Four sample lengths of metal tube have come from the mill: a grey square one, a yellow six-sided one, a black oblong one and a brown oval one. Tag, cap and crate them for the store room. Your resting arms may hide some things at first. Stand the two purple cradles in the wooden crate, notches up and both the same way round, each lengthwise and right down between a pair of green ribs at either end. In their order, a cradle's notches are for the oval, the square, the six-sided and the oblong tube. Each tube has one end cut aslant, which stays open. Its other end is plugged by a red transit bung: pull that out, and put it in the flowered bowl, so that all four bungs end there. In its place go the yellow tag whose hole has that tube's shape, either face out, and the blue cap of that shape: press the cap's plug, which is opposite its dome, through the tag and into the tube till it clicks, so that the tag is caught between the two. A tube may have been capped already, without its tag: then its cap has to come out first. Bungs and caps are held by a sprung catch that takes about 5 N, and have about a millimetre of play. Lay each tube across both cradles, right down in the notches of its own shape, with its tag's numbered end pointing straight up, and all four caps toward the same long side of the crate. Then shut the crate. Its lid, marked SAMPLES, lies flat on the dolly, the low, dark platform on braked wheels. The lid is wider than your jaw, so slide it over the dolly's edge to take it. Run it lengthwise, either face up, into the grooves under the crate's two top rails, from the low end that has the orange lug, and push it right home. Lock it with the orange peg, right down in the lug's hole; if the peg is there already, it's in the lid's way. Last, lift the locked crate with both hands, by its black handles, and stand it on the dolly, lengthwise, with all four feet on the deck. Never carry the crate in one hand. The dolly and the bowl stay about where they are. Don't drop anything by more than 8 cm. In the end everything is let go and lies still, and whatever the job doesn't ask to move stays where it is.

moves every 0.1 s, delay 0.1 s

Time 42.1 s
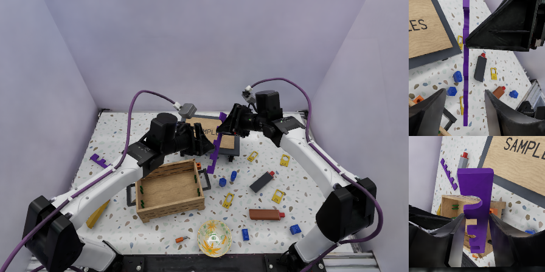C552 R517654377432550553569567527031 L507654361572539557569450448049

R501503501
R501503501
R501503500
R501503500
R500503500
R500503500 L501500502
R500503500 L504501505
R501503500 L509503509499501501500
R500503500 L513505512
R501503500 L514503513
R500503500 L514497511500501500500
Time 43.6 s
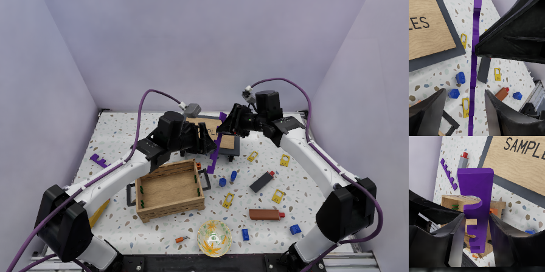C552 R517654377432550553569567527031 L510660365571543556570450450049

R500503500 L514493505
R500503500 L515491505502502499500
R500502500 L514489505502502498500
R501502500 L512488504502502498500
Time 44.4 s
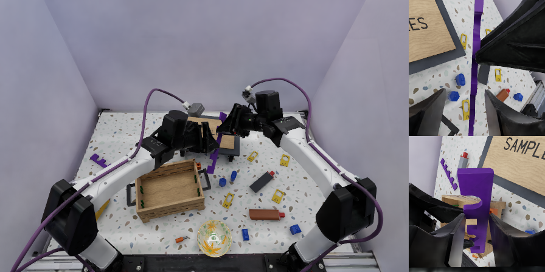C552 R517654377432550553569567526031 L512661367571544555570450450049

R500502500 L508491501
L506495499
L503498499
L502500499
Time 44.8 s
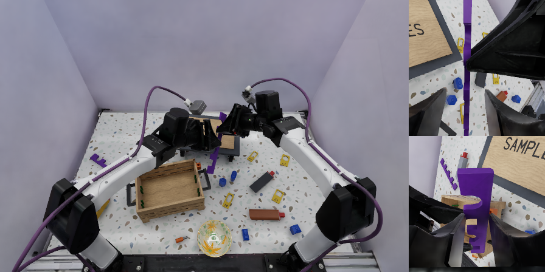C552 R517654377432550553570567526031 L514658367572542555569450448049

hold
hold
hold
L500499500500500500460
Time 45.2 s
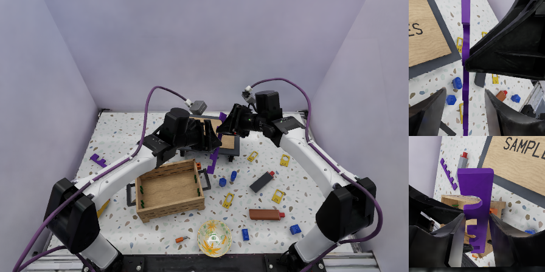C552 R517655377432550553570567526031 L515659367573542555569449448049

L500499500500500500460
L500499500500500500464
L500499500500500500492
L500499500500500500494
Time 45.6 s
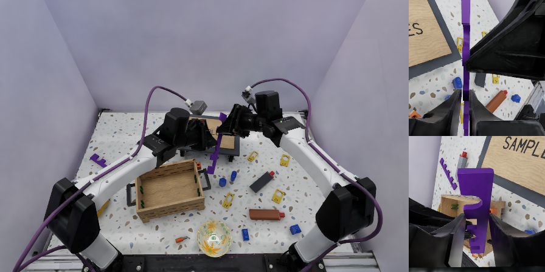C552 R517655377432551553570567526031 L514659367572542555569449448008

L500499500500500500494
L500499500500500500494
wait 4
R500500500500500500521
R500500500500500500521
R500500500500500500520
hold
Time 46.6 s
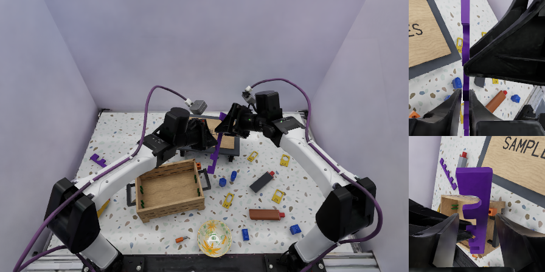C552 R517655377432551553570567526050 L515658367573542555569449448008

hold
L499502499
hold
R506498495 L498503501
R512496489498499499500 L496503502
R516491487499500499500 L491508501501501504494
R518482485501500500500 L486514501501502507494
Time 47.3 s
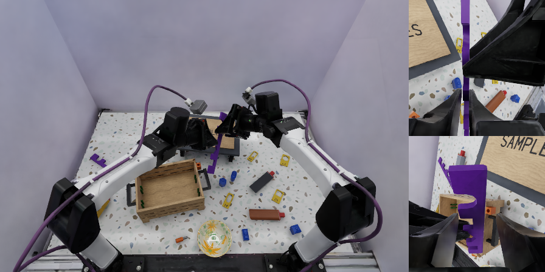C552 R518656376432552552570567524051 L515658367573542554568449447008

R513480486503499501500 L470530491501506520494
R509482488503499501500 L456545480500511531494
R503489490502498501500 L436553463499519543494
R500494491 L422553448498525550494
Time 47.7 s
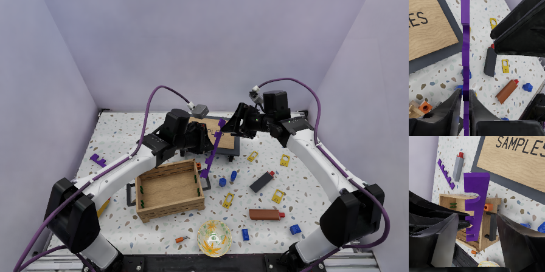C552 R522653375434552554571566523051 L510665364569553549571460442008

R500494492 L419539442501530549494
R499493492501497501500 L420527442503532545494
R500492493501497501500 L427520447503530538494
R499492494 L433520451500528532494
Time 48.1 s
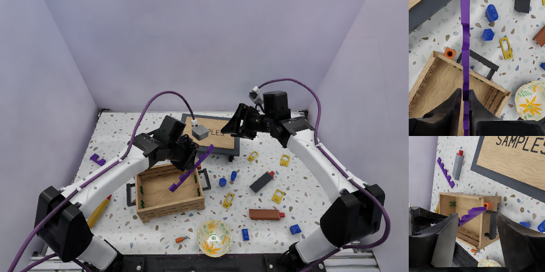C552 R522653374433552553571566524051 L492675350553578533564489424008

R499495496 L443523457498522526494
R499497499 L451524462496516522494
L463520471496510516494
L471514479497506511494
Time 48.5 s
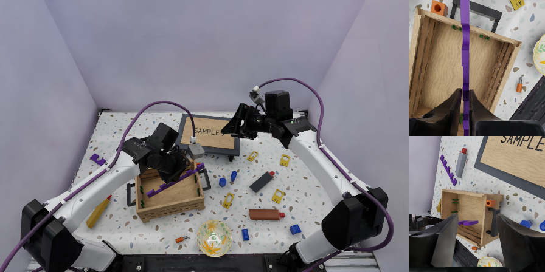C552 R522651373432551552570567526051 L481678339543587523547501412008

L478510487498502508494
L482509490498501506494
L484509491498500506494
L484509492497500505494
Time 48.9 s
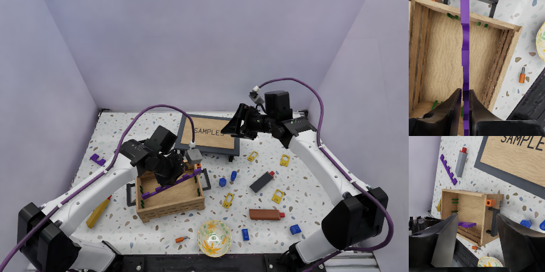C552 R522652373432551552570567526051 L478679337540589522544502410008

L484509491497500505494
L487507492498500504494
L491504495499499503494
L495501499
